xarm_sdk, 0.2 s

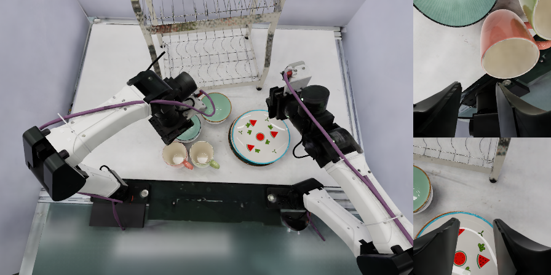R 288 -199 209, 84 27 -48, 32 -95 3, 42. L 172 136 156, -2 -6 -100, -77 -64 5, 44. Camera -38 -2 827, 30 1 -95, 4 -100 0
right.set_servo_cartesian([287.9, -198.8, 209.4, 176.7, -61.5, 21.6])
right.set_gripper_position(394)
left.set_servo_cartesian([171.7, 136.2, 155.6, 176.9, -1.5, -50.1])
left.set_gripper_position(412)

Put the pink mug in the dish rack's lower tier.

right.set_servo_cartesian([278.4, -194.0, 194.2, 180.3, -59.5, 22.5])
right.set_gripper_position(387)
left.set_servo_cartesian([166.0, 142.5, 151.9, 177.0, 0.9, -49.6])
